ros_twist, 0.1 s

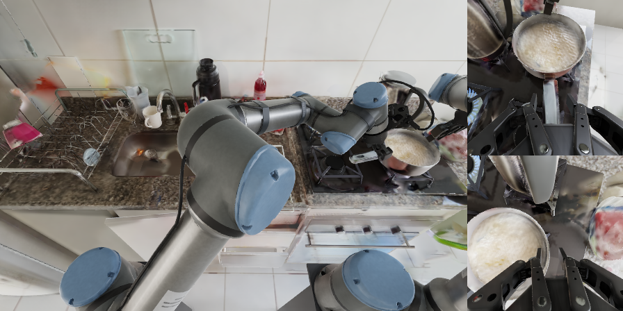R 482 -743 163, 24 6 -97, 26 -97 0, 34. L 416 -499 159, 13 -51 -85, -97 -25 0, 56. Camera -112 -4 750, 65 1 -76, 1 -100 -1

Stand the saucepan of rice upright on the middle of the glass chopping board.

right_twist: {linear: {x: 0.001, y: 0.001, z: -0.044}, angular: {x: 0.00, y: 0.00, z: 0.00}}
right_gripper: {position: 0.034}
left_twist: {linear: {x: 0.001, y: 0.001, z: -0.039}, angular: {x: 0.00, y: 0.00, z: 0.00}}
left_gripper: {position: 0.056}
